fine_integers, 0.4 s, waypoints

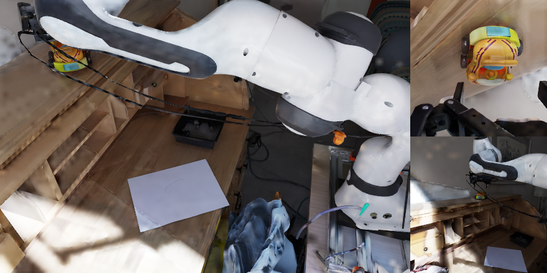R 767 155 520, 48 -44 -76, 70 71 4, 83. Camera 266 716 803, 22 -73 -65, -96 -29 0
76723,15494,52013,9488,22641,-2991,8281

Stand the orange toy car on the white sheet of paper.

79194,13134,46666,9347,22687,-3074,8256
